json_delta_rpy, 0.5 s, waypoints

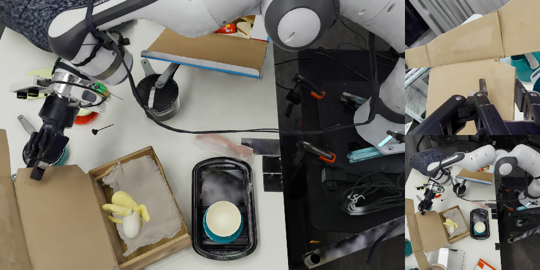R 826 267 194, 23 96 -17, 76 -29 -58, 35. Camera 438 498 854, 6 -46 -89, -100 -7 -3

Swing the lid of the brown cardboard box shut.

{"arm": {"position": {"x": -54.6, "y": -23.9, "z": 22.8}, "rotation": {"roll": -6.7, "pitch": -18.0, "yaw": 18.7}}}
